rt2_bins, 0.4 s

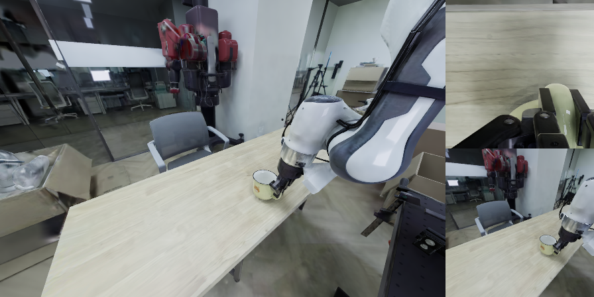R 447 20 59, 11 0 -99, 8 100 1, 17. Camera 292 397 459, 68 -53 -50, -62 -79 -1

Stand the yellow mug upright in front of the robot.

0 125 124 123 127 116 138 255
